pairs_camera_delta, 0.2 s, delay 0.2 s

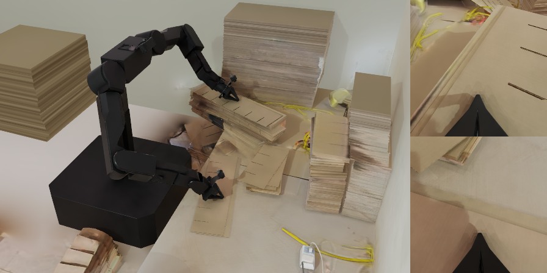R 70 264 1841, 73 50 47, 15 55 -82, 0. L 173 -202 2293, 79 61 9, -33 55 -77, 0. Camera 1274, 0 -83 -56

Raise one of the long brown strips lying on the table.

R: position x=-63 y=-5 z=+20 rotation rx=+0.3 ry=-1.7 rz=+0.6 | L: position x=-23 y=+11 z=-17 rotation rx=+0.1 ry=-0.5 rz=+1.1
